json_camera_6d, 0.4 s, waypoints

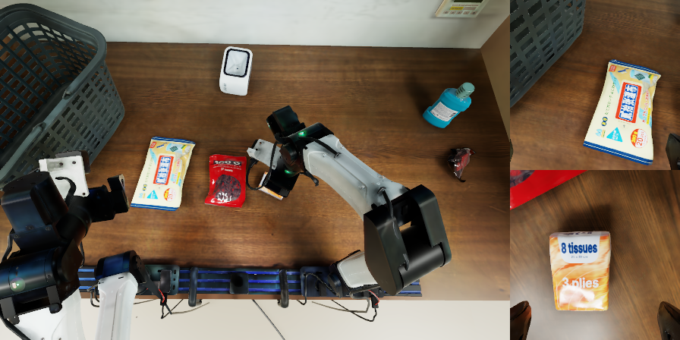R 64 15 816, -16 27 95, 45 -84 31, 76. L -312 29 615, -14 -43 89, 98 -16 7, 95. Camera 843, 1 -37 -93
{"right": {"position": [0.064, 0.015, 0.816], "rotation": [-0.877, -0.481, -0.016, 0.453, -0.836, 0.311], "gripper": 0.076}, "left": {"position": [-0.312, 0.029, 0.615], "rotation": [-0.115, -0.886, -0.450, 0.984, -0.164, 0.071], "gripper": 0.095}}

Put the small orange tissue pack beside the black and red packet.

{"right": {"position": [0.064, 0.024, 0.823], "rotation": [-0.882, -0.471, 0.001, 0.444, -0.832, 0.332], "gripper": 0.076}, "left": {"position": [-0.312, 0.028, 0.615], "rotation": [-0.113, -0.885, -0.451, 0.984, -0.162, 0.071], "gripper": 0.096}}
